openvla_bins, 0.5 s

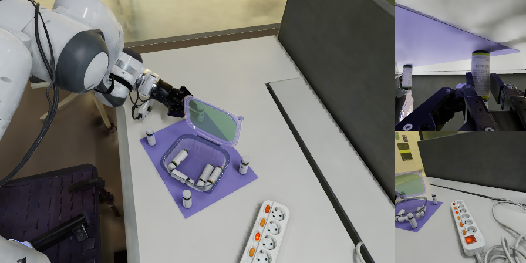R -3 -69 994, 86 49 17, 30 -73 61, 23. Camera 779, 0 -62 -78

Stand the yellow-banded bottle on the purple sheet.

128 128 128 128 129 128 0
